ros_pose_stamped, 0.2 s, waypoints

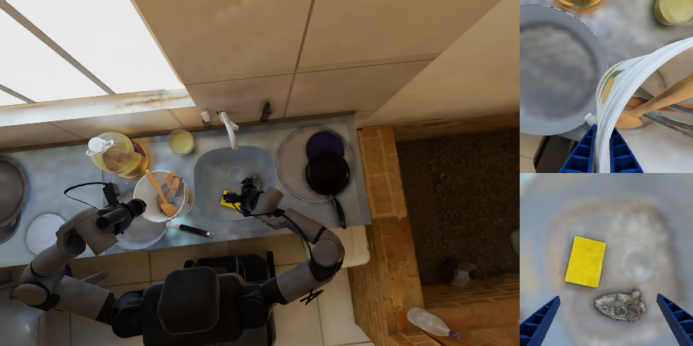R 373 -171 193, 23 38 -90, 97 -17 17, 99. L 349 188 399, 26 -5 -97, 45 -88 16, 12. Camera 280 -240 1453, 14 -2 -99, -10 -99 0
right_pose: {position: {x: 0.3730, y: -0.1708, z: 0.1934}, orientation: {x: -0.735, y: -0.639, z: -0.215, w: 0.071}}
right_gripper: {position: 0.0993}
left_pose: {position: {x: 0.3491, y: 0.1878, z: 0.3994}, orientation: {x: 0.962, y: 0.238, z: 0.120, w: 0.055}}
left_gripper: {position: 0.0117}

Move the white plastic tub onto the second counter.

right_pose: {position: {x: 0.3642, y: -0.1561, z: 0.1341}, orientation: {x: -0.787, y: -0.571, z: -0.193, w: 0.131}}
right_gripper: {position: 0.1000}
left_pose: {position: {x: 0.3304, y: 0.2463, z: 0.4159}, orientation: {x: 0.950, y: 0.279, z: 0.127, w: 0.051}}
left_gripper: {position: 0.0000}
